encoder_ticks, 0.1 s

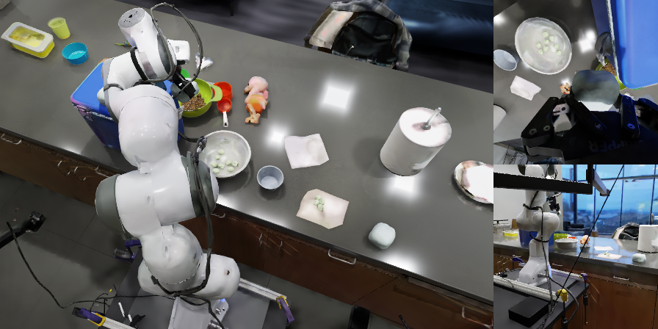R joints 15 -3 15 -109 -15 116 59, 545 247 313, 26 -12 -96, 42 91 0, 66. Camera -138 -203 1141, 49 16 -86, 32 -95 0
2217,2019,2215,812,1878,3373,2722,66

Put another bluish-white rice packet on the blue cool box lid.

2262,1977,2253,852,1920,3306,2629,26
